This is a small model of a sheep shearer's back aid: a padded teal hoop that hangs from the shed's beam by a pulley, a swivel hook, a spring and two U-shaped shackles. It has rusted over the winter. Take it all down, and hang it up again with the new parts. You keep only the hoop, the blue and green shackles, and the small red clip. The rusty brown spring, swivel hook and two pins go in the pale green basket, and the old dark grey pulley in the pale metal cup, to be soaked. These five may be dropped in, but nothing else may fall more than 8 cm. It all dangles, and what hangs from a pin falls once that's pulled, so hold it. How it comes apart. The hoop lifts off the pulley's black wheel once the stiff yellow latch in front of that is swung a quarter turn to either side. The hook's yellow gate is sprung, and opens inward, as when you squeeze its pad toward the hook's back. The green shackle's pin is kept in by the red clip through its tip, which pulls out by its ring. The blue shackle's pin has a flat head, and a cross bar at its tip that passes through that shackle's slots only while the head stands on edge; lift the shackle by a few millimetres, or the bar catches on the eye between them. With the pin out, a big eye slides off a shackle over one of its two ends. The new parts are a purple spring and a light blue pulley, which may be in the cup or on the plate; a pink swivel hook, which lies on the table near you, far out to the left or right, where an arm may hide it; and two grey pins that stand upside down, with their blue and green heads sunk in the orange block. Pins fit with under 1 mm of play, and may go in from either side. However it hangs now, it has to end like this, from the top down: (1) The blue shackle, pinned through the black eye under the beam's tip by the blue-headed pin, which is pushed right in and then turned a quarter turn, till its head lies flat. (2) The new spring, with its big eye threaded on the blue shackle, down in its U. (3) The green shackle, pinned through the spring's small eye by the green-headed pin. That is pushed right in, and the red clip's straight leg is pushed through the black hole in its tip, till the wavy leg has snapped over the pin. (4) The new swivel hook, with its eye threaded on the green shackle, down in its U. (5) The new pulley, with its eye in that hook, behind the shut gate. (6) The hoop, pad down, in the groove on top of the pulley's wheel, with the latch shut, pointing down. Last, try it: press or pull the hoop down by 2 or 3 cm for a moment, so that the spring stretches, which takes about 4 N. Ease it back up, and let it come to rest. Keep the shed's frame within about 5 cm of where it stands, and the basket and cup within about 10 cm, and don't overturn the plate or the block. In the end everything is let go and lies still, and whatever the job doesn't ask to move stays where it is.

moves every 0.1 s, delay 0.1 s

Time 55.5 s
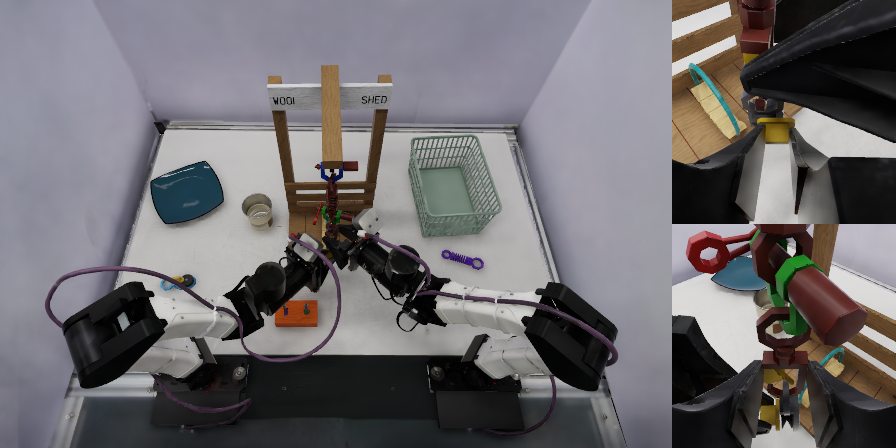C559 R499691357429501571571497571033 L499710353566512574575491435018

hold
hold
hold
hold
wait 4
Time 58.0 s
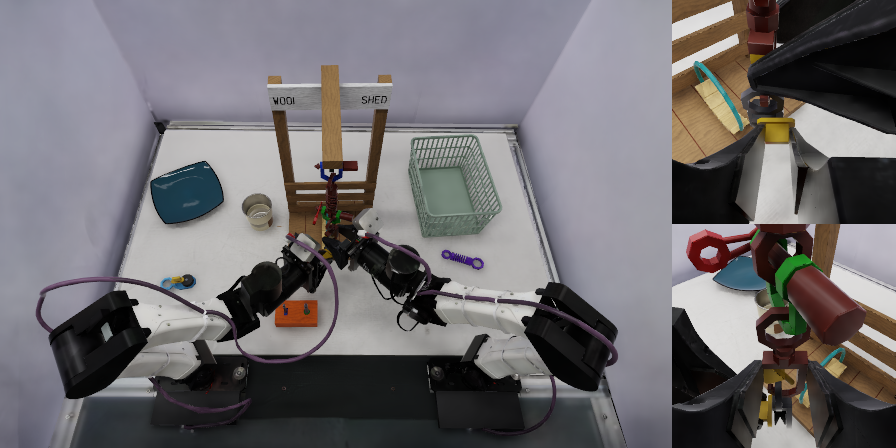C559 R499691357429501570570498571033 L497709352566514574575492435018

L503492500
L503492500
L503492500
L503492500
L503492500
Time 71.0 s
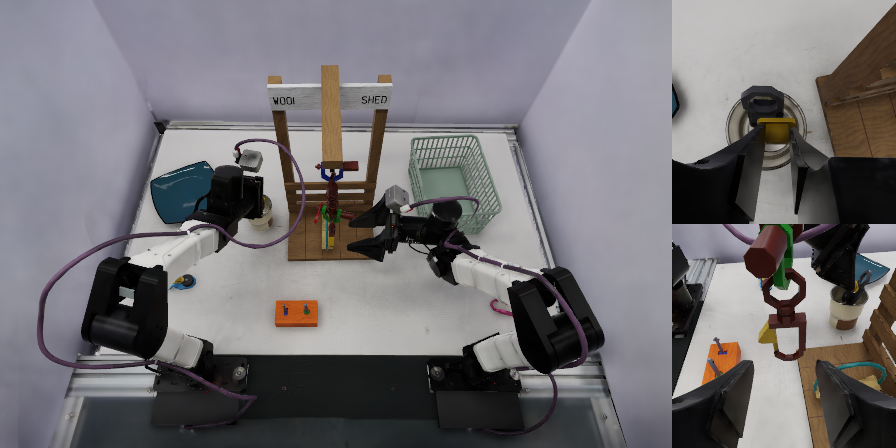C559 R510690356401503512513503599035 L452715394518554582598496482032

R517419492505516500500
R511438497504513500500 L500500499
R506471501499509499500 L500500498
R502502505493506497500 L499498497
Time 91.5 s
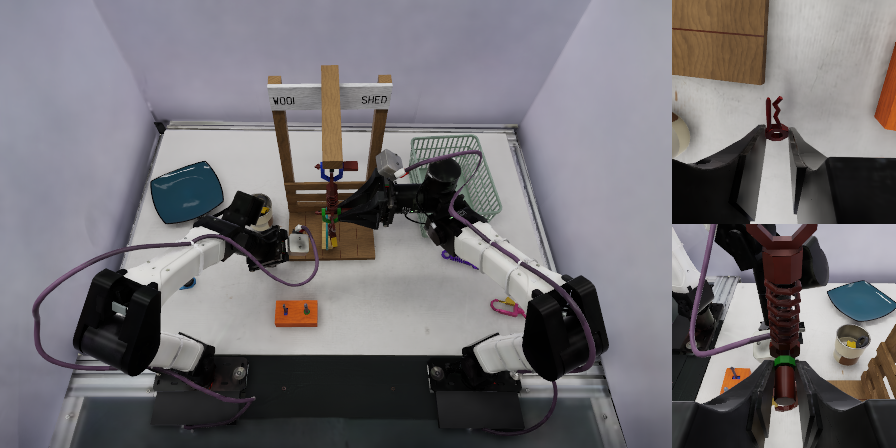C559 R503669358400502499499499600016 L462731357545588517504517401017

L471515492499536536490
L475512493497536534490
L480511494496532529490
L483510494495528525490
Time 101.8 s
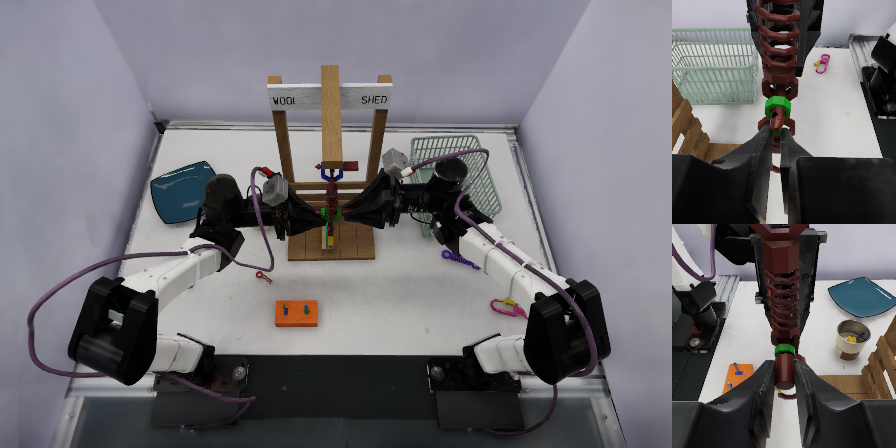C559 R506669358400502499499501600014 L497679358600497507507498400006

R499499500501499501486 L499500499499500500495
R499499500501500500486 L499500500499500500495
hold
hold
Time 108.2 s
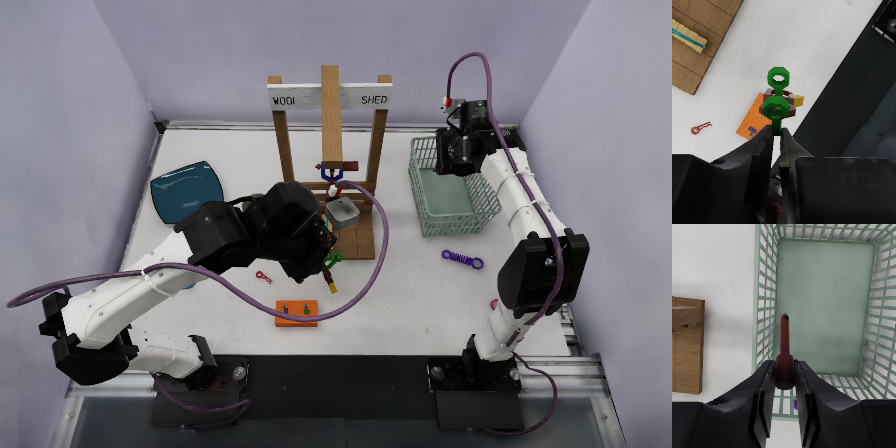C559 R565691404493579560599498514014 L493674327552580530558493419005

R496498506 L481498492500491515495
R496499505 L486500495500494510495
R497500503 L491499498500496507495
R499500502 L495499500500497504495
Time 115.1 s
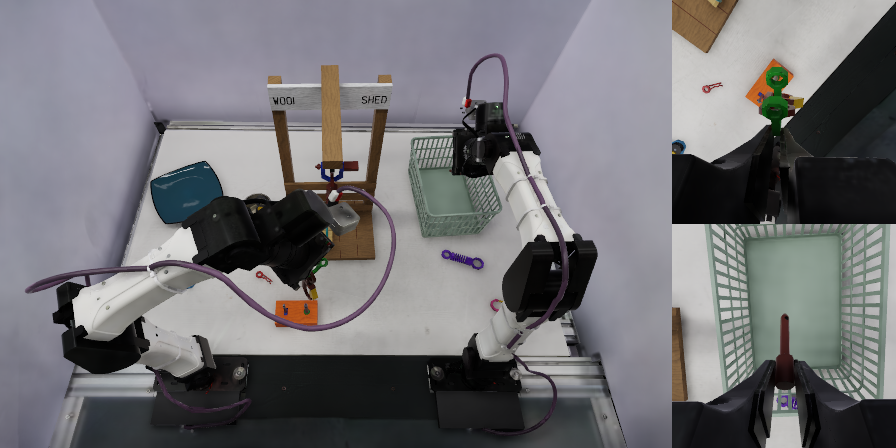C559 R576691403501579562600497503014 L488673325539586534565501424005

R506500500
R505500500
R505499500
R505500500
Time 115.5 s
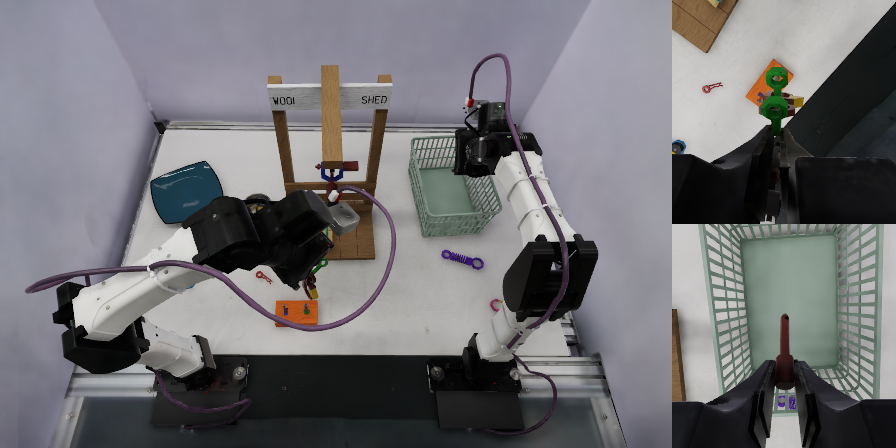C559 R576691403501579562600497503014 L488673325539586534565501424005

R504500500
R502499500
hold
hold
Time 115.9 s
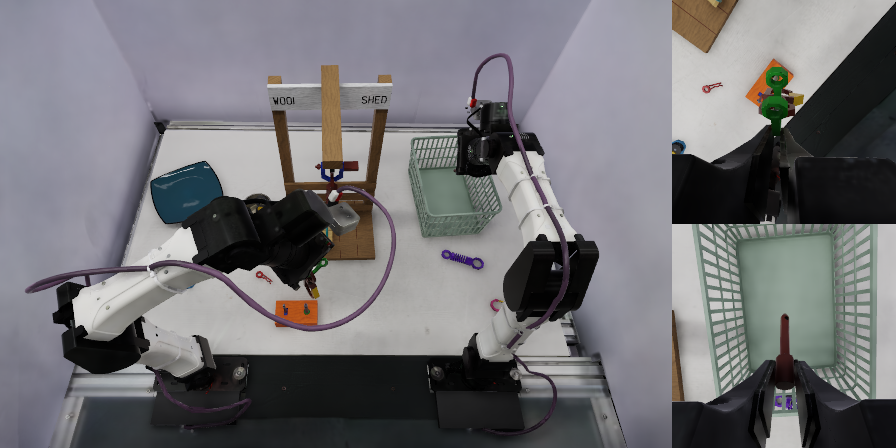C559 R577691403502579562600497502014 L488673325539586534565501424005

hold
hold
hold
hold
hold
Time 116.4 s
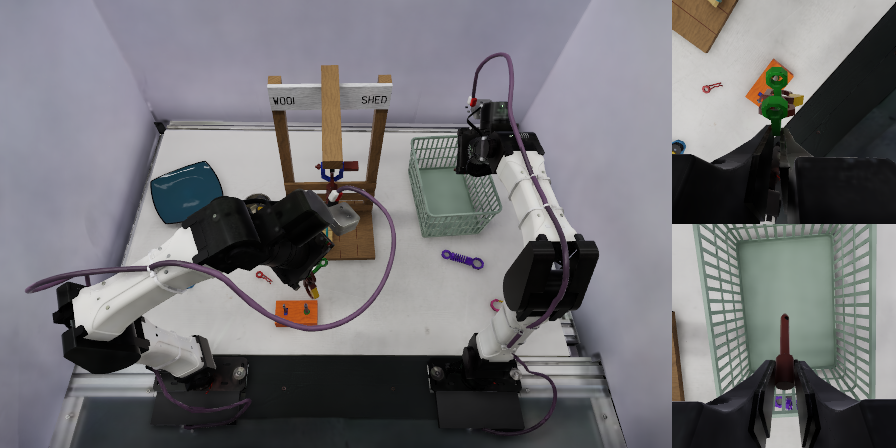C559 R577691403501578562600497502014 L488673325539586534565501424005

hold
hold
hold
hold
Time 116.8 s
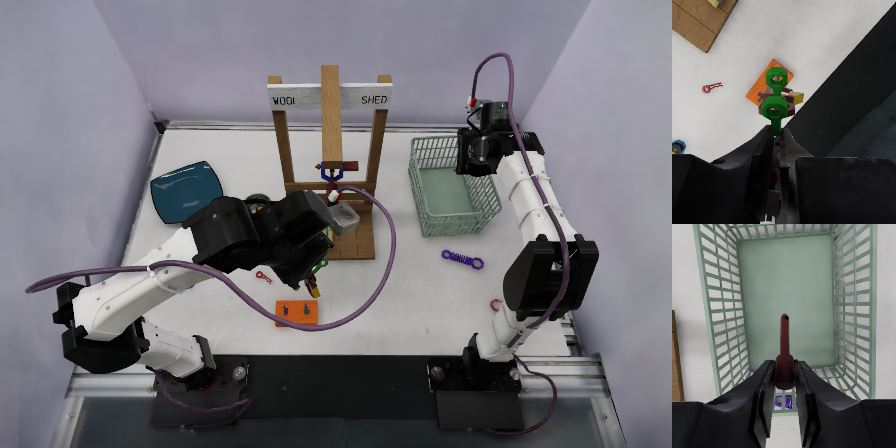C559 R577691403501579561600497502014 L488673325539586534565501424005

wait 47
R500500500500500500520
R500501500500501500520
R502499501501501499519
R503498501502502498500
R498496500504501495500
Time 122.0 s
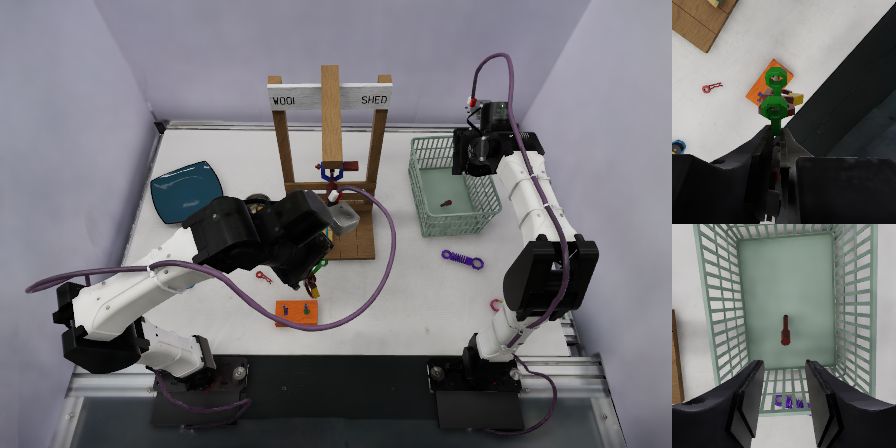C559 R577691403501579561600497502033 L488673325539586534565501424005

R493494499507501492500
R482495494510500487500
R472494488513499483500
R458494481518497479500
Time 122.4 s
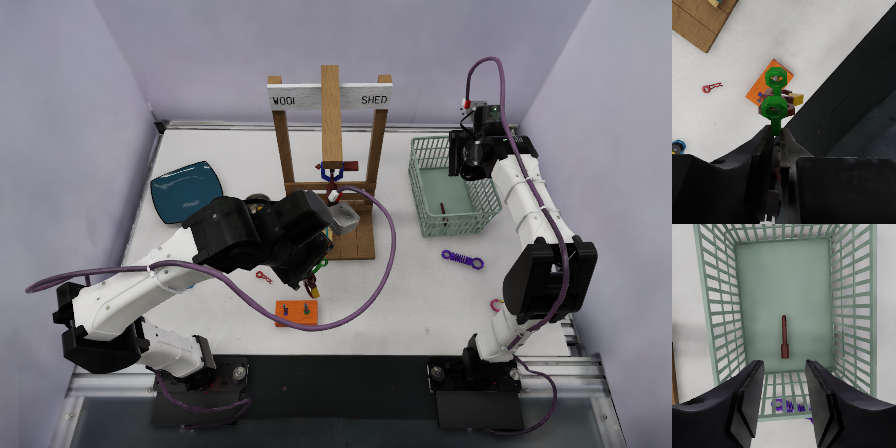C559 R572692401506576565599489504033 L488673325539586534565501424005

R451493479522496477500
R445495473526497478500
R443495471530498480500
R446492466533501488500
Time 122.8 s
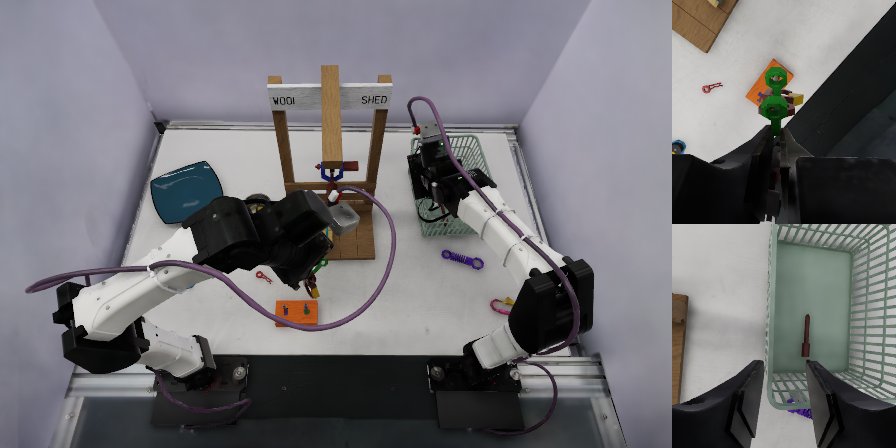C559 R550695391510562578594468513033 L488673325539586534565501424005

R450488461536503495500
R455482456536504505500
R457479452536504512500
R459482447532502519500
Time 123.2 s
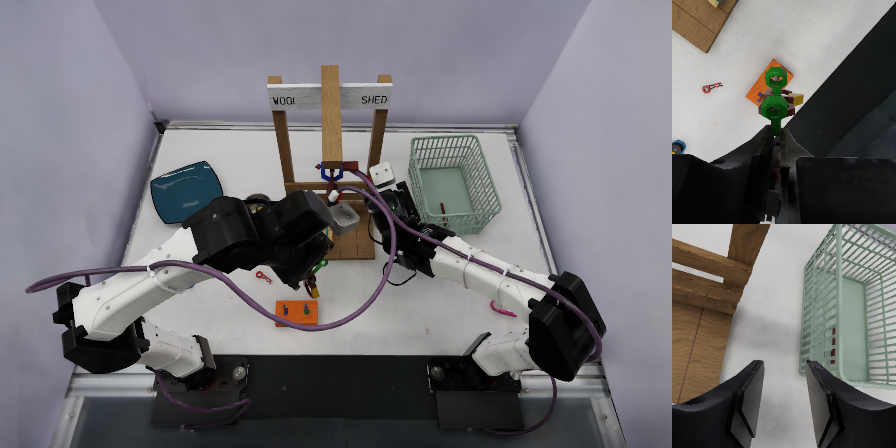C559 R533696377505541591590459513033 L488673325539586534565501424005

R461487443527500522500
R464496439520495523500
R465501438515491522500
R466504436511486520500
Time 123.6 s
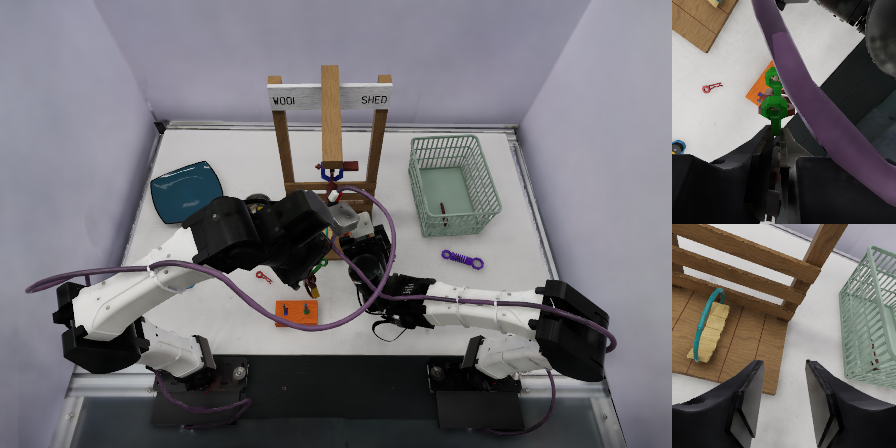C559 R515697355486518598593469518033 L488673325539586534565501424005

R466504435508483518500
R467500438507482517500
R468499441506482516500
R474495448505484515500
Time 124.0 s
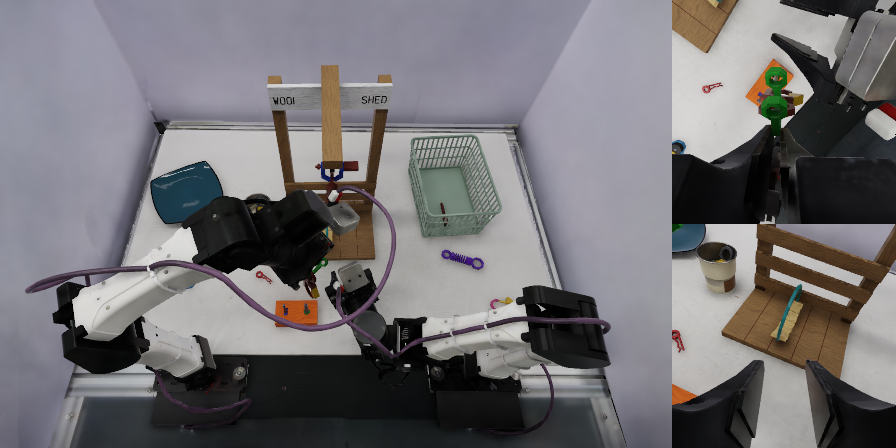C559 R501698334461507592590483539033 L488673325539586534565501424005

R477492453504485515500
R485485467503490516500
R491483479502494516500
R497485490502498513500
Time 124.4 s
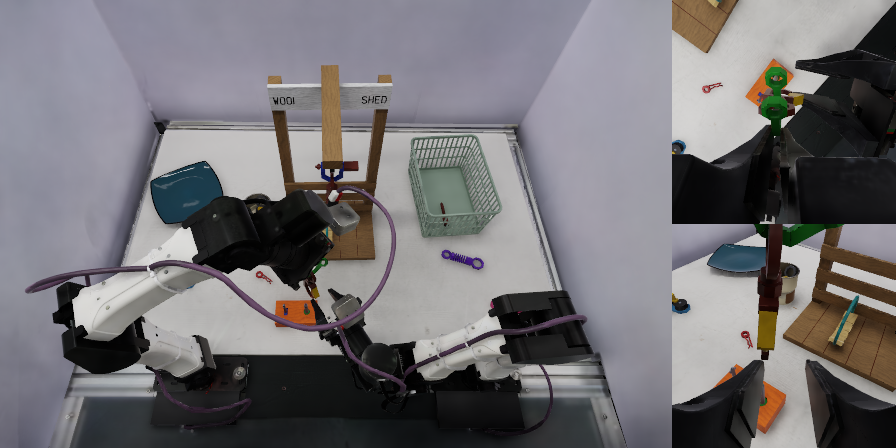C559 R493694321448497585585495552033 L488673325539586534565501424005

R500489494501499510500
R502495496501500505500
R504499497
R504503497
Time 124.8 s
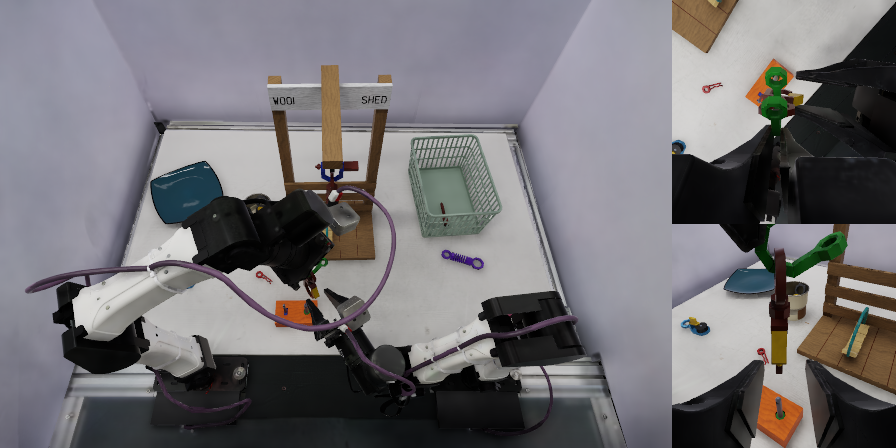C559 R493690321448491585585503552033 L488673325539586534565501424005

R503505497
R503507497
R503507497
R503507498
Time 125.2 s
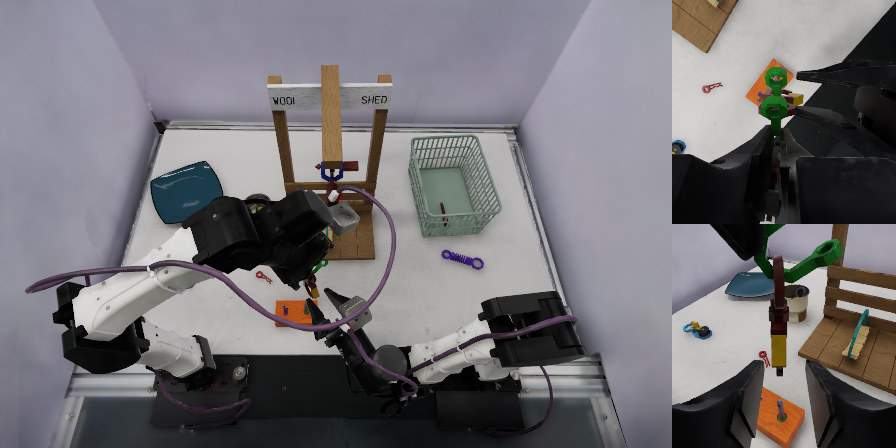C559 R493690320448491585585503552033 L488673325539586534565501424005

R503506499
R503505500
R502504500
R501502500
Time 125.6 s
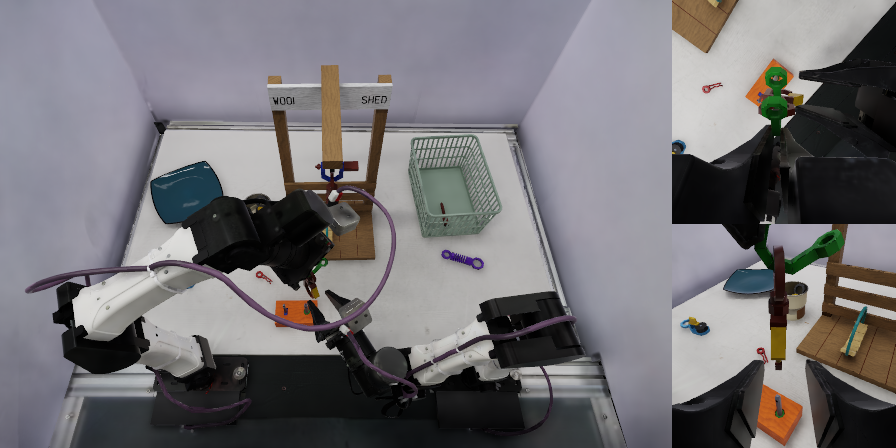C559 R494691320448491585585502552033 L488673325539586534565501424005

hold
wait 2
R499500500499500501506
R498500500499500501506
R496499501499500502505
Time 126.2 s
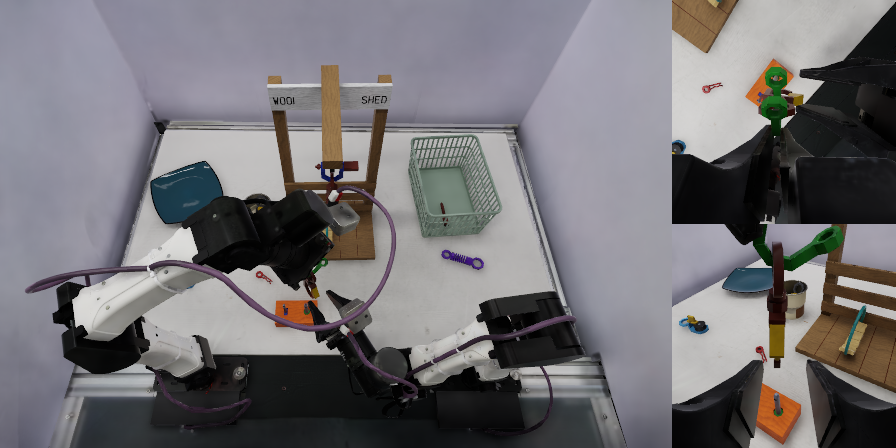C559 R494692320448491585585501552039 L488673325539586534565501424005

R494499501
R490498505498500503500
R487495508498500504500
R484491512498499505500
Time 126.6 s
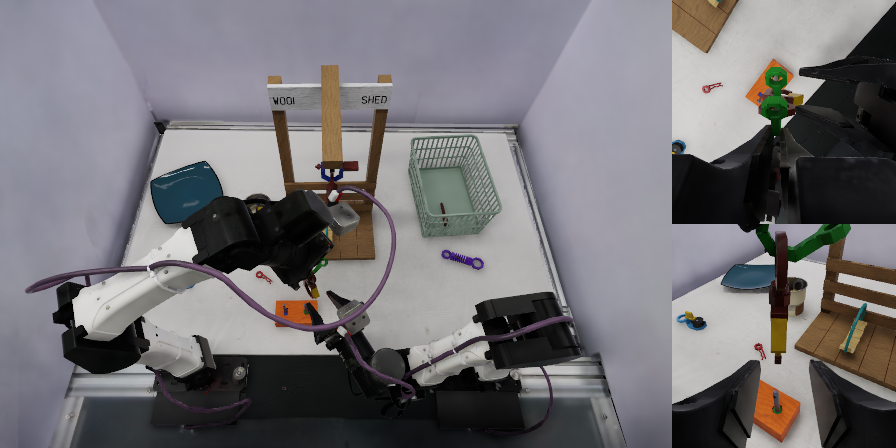C559 R493693320448492585586500552039 L488673325539586534565501424005

R482490517499499505500
R483490517499499504500
R483492514499498503500
R485491510499498503500
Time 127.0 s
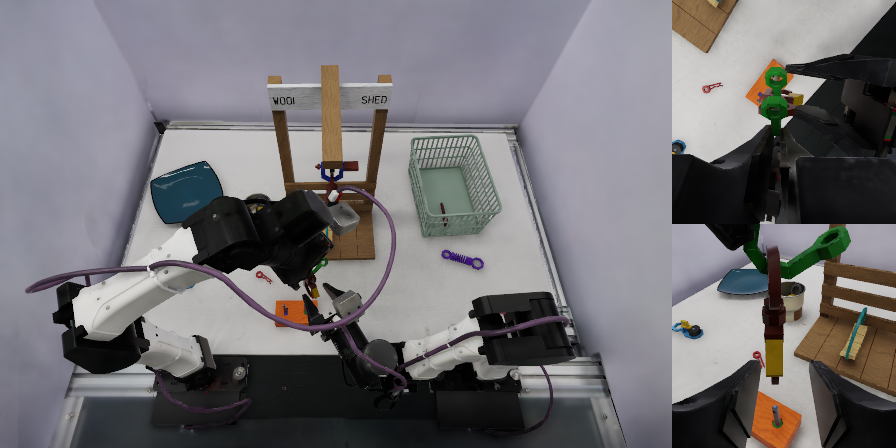C559 R491693325450492586587502550039 L488673325539586534565501424005

R486491508499498503500
R488493505499498503500
R490493504499498503500
R491493503499498503500
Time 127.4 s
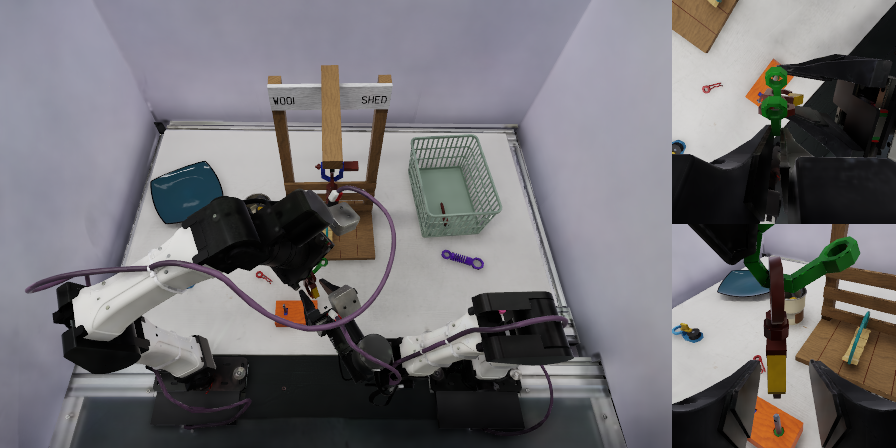C559 R489692326450492586586502551039 L488673325539586534565501424005

R492492503499498503500
R492492503499499504500
R493492503499499504500
R494492503499499504500
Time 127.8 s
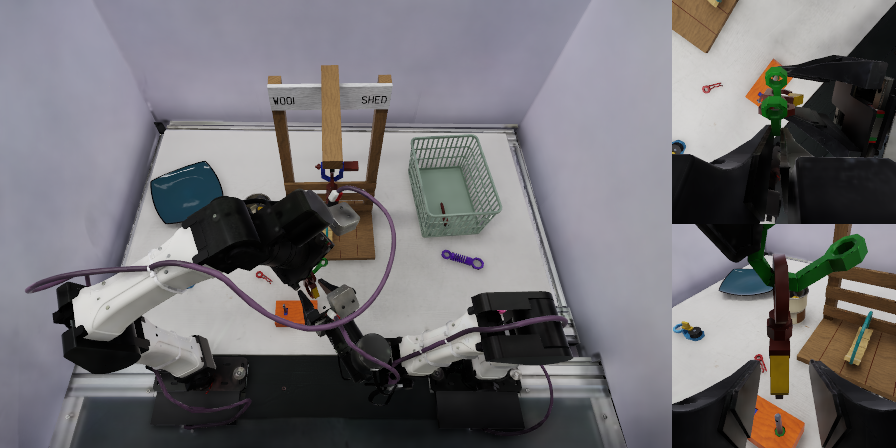C559 R488692327449492586586503551039 L488673325539586534565501424005

R496495501
R498498500
hold
hold
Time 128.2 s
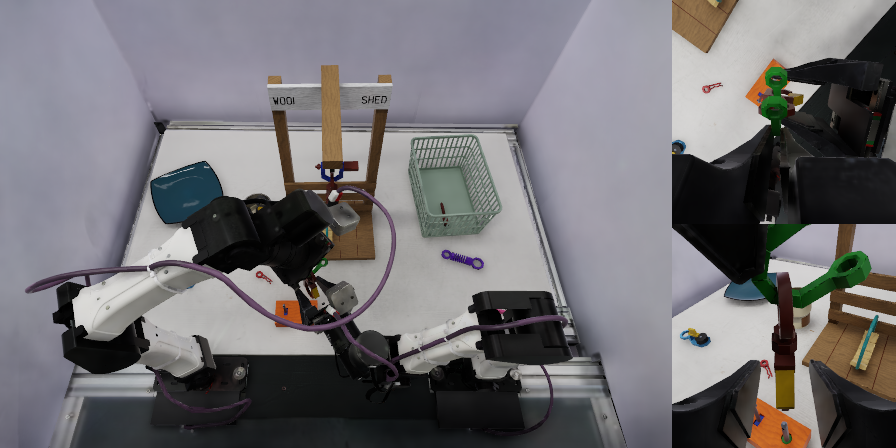C559 R487691327449492585585505552039 L488673325539586534565501424005

hold
hold
R500499500501500500460
R500498500501501500460
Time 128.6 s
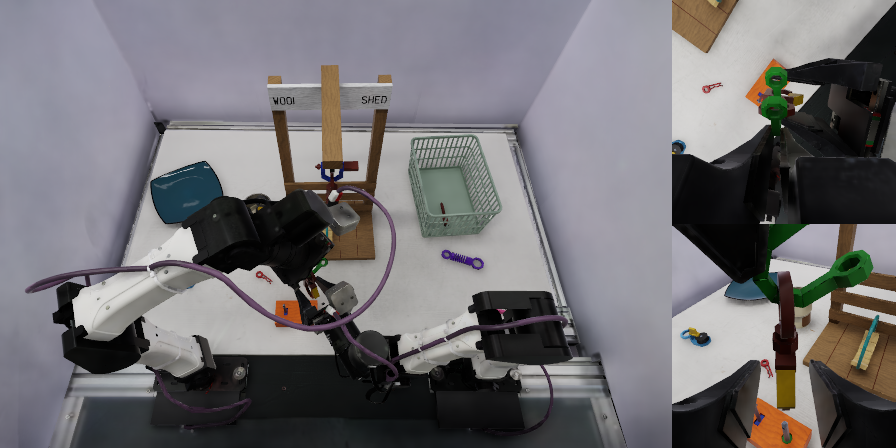C559 R487691327448492585585505552027 L488673325539586534565501424005

R500498500501500500473
R500498500500500500489
R501499500500500500489
R501499500500500500489
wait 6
R501499501501500499490
hold
R502500502503500497490
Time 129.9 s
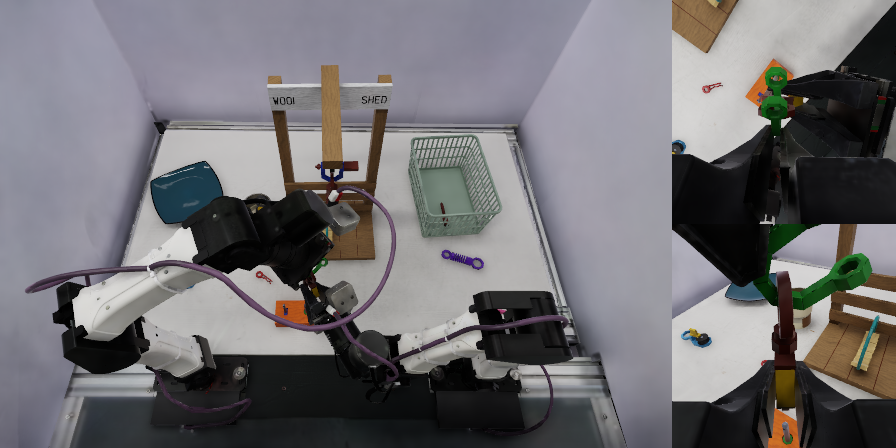C559 R487690327448492585585505552011 L488673325539586534565501424005

R503500502504500495490
R505499504505500493490
R506499504506500493490
R508499505506499492490
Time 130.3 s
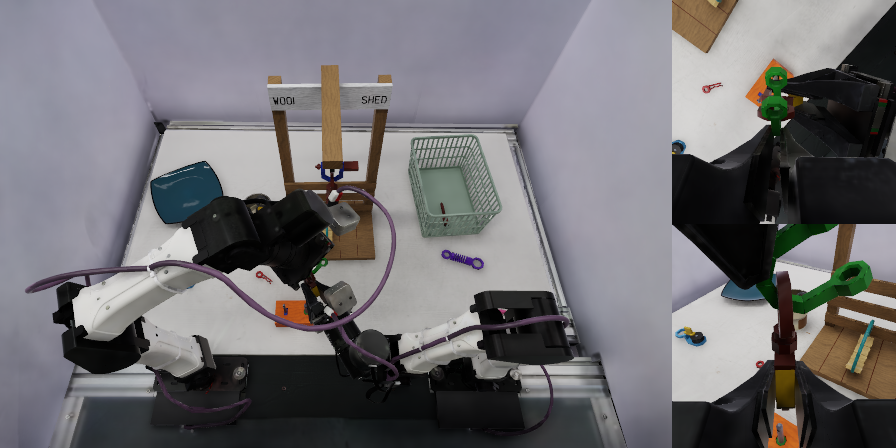C559 R488689328448491585586500552011 L488673325539586534565501424005

R508502505506499491490
R509504505506499490490
R509507504506499489490
R509507504507499489490
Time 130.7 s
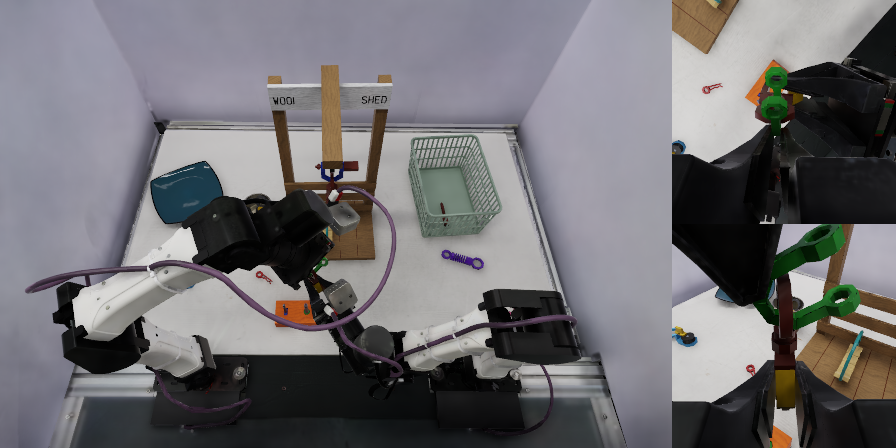C559 R489688329447489584585492552011 L488673325539586534565501424005

R510506505507500489490
R510505505507500490490
R509504505506500490490
R509504505506500490490
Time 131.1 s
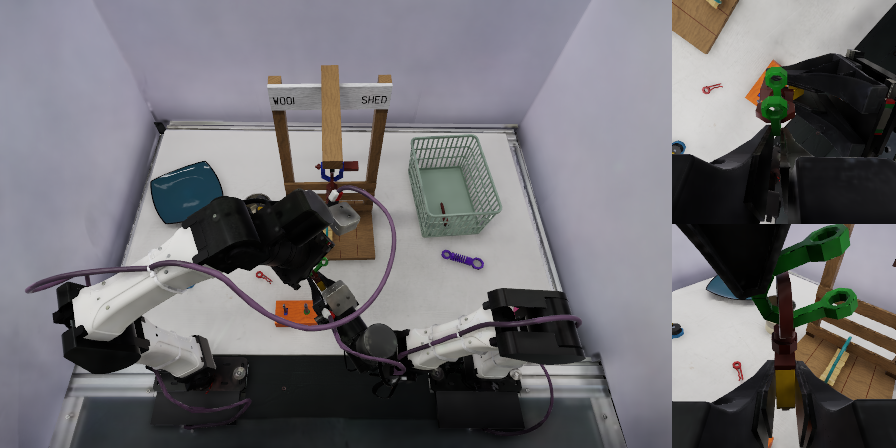C559 R491688330446489583583481552011 L488673325539586534565501424005

R509503505506500491490
R510502506506500491490
R510502506506500492490
R510501506506500492490
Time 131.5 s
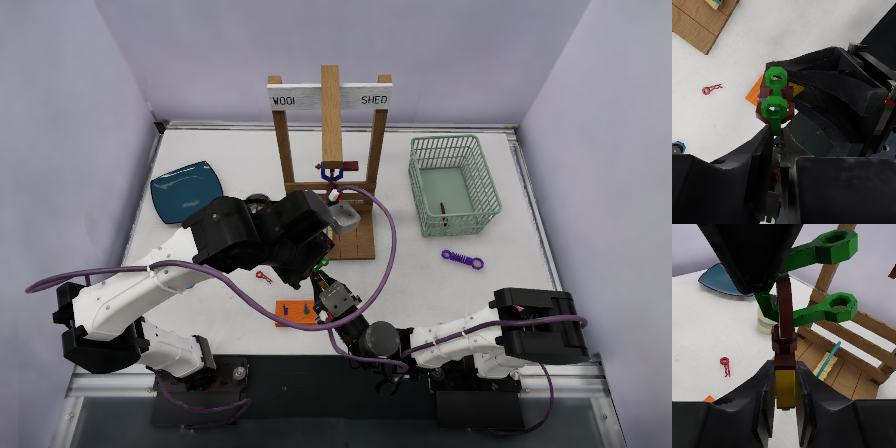C559 R492687331444489582581471552011 L488673325539585534565501424005

R510501506506500492490 L498501499
R510501506506501493490 L498501499
R510500506505501494490 L498501499
R508502504504500495490 L498501499
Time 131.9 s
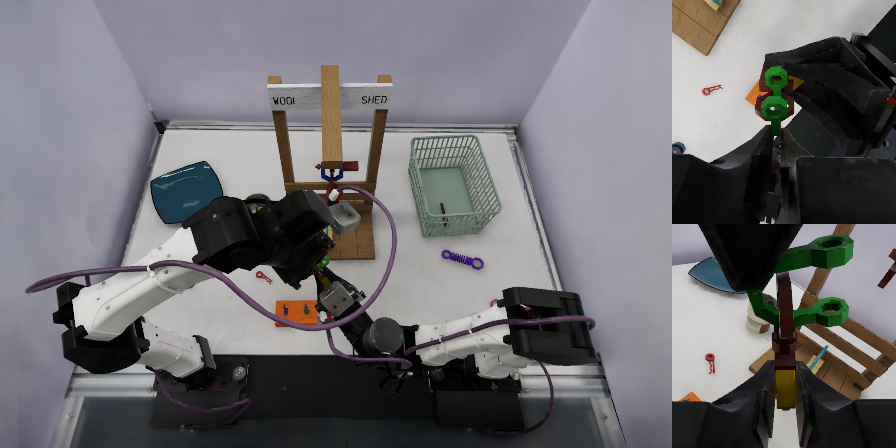C559 R494687332443489582579463549011 L488673325539586534565501424005

R506502502504500495490
R505503501503500496490
R504504501502499497490
R503505500
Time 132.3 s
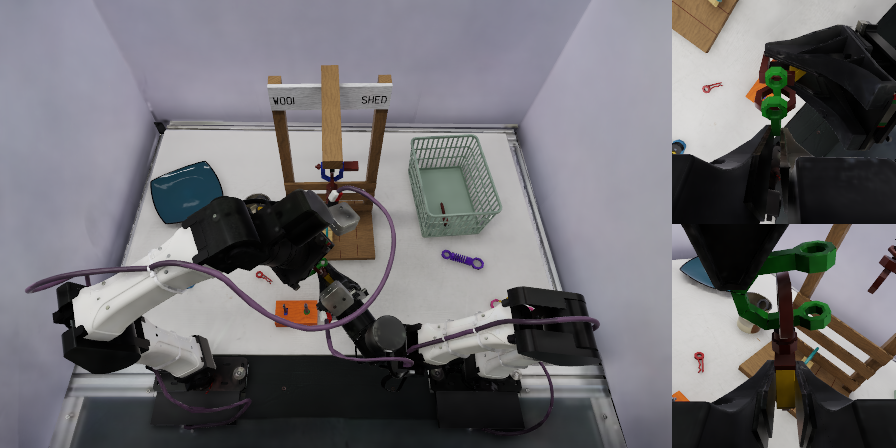C559 R495686333443488582578459548011 L488673325538586534565501424005

R503505500
R503505500
R502505500
R502504500
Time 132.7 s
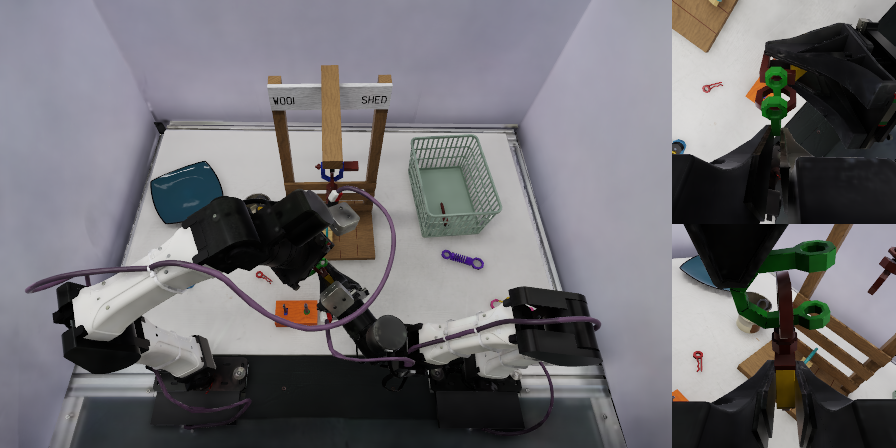C559 R495686333442489581577458549011 L488673325538586534565501424005

R502503501
R501501501
hold
hold
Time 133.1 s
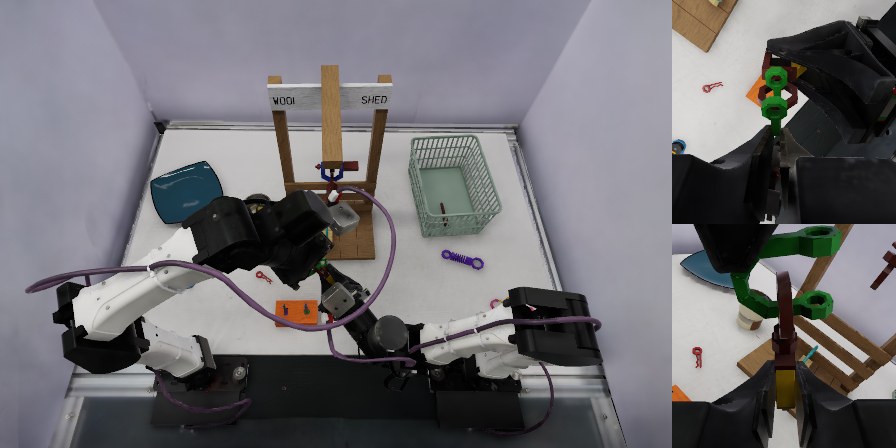C559 R495687333442489581576458549011 L488673325538586534565501424005

hold
hold
hold
hold
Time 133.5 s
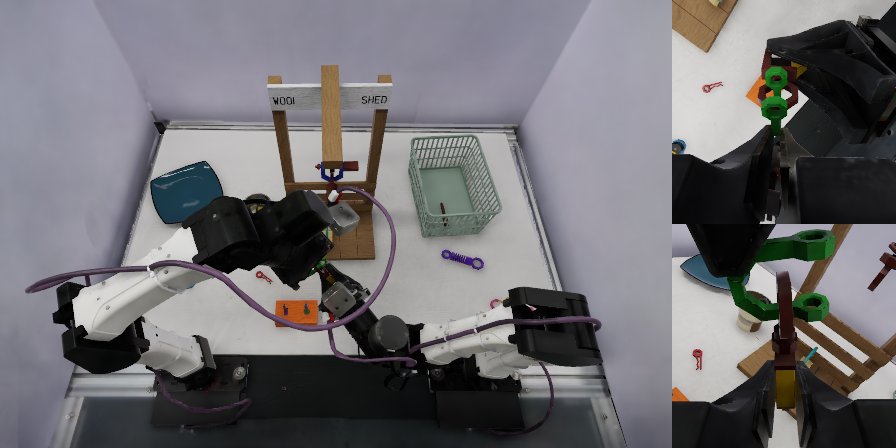C559 R495687333442488581577459549011 L488673325538586533564501424005

hold
L500499500
L500499499
hold
L499498499
L498500498
L496501497
L494502495
L492503494
L490505493
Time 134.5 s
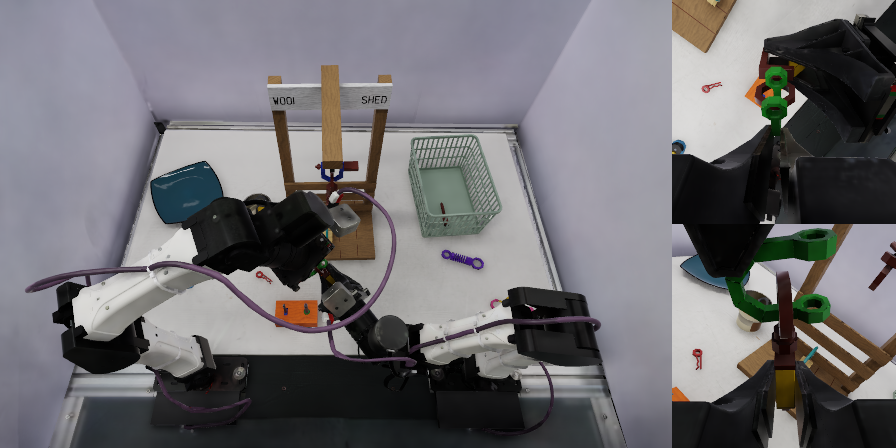C559 R495687333442488581577458549011 L487673324539586533564501423005

L490505494
L489506494
L490506494
L489507493
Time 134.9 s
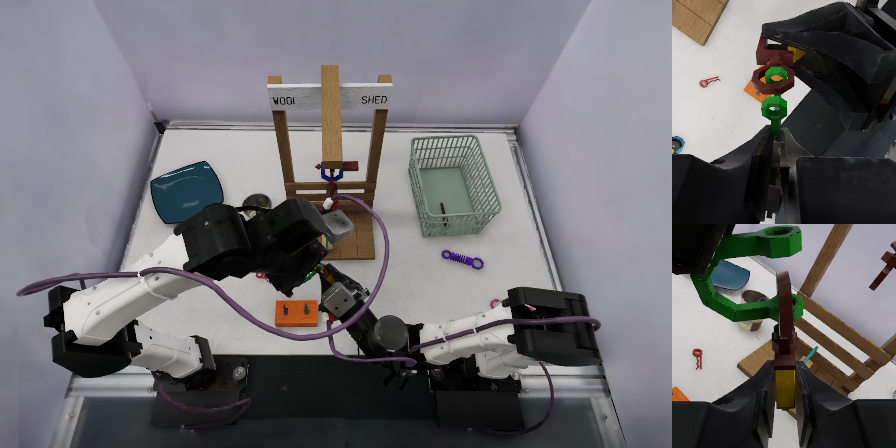C559 R495687333442488581577458549011 L484675322538587532563501423005

L489507493
L490507495
L492506497
L495505499
